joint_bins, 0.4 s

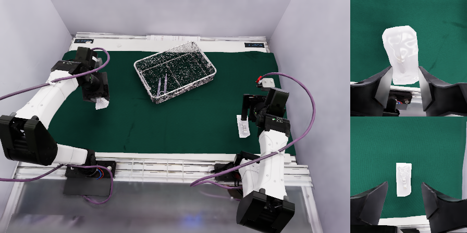R joints -16 42 35 -38 -9 -13, 220 -352 132, 72 -5 -69, -1 -100 7, 64. L joints -8 78 64 -56 -4 -17, 266 273 134, 34 3 -94, 17 -99 3, 49. Camera -185 -47 869, 45 1 -89, 3 -100 0

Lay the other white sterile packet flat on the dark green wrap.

128 128 128 128 128 128 190 142 105 91 140 133 158 89
